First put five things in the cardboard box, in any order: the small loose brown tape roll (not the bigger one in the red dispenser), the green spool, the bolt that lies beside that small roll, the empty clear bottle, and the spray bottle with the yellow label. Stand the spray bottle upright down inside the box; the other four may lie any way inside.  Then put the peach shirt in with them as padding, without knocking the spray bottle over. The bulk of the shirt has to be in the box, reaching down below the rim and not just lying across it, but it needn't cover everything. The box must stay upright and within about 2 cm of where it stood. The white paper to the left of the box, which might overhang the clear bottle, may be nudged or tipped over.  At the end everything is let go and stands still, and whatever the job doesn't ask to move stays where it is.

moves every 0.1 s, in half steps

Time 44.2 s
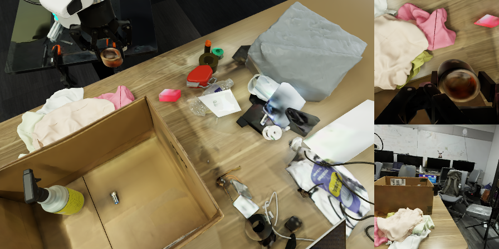C562 R453619362499600497598502517053e395509460

R520498283505482497490
R520512281503484497490
R519520279503486499490
R519530279503486499490
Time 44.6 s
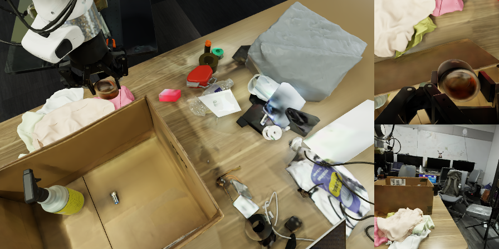C562 R455617332501600498596500528053e393517432

R518536276502484501490
R519552279500482500490
R520566281499482502490
R520596294499478504490
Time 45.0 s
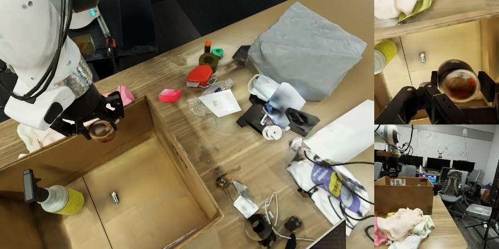C562 R455621306502600499592498539053e395533410

R519620304497476503490
R515652341494478504490
R512664365489482503490
R503672404488490504490
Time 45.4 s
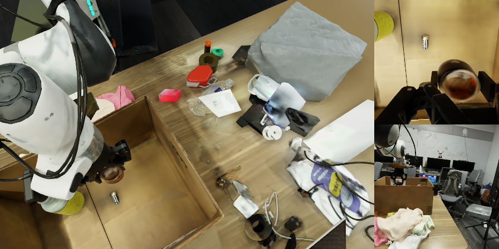C562 R457641289504600502586496550053e401557394

R501684435490494505490
R503690453489498507490
R505690460489500507490
R506666464487500508490
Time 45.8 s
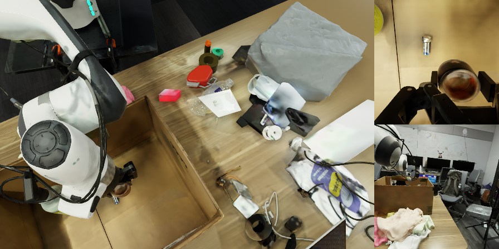C562 R457666287505600504586494551053e403572390

R505642466487500508490
R503614467487500508490
R501594466487500508490
R501584466487500508490
